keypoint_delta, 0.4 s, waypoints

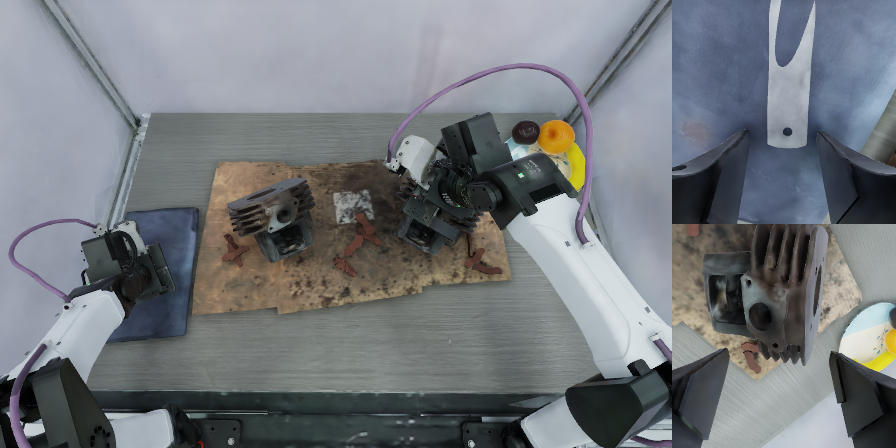R 194 616 350, -17 85 50, 50 -36 79, 86. L -394 815 258, -20 85 49, 92 0 38, 54. Camera 842, -1 90 44, 100 1 0

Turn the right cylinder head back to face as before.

R493528519498499503499498502 L505463494499505493506504499
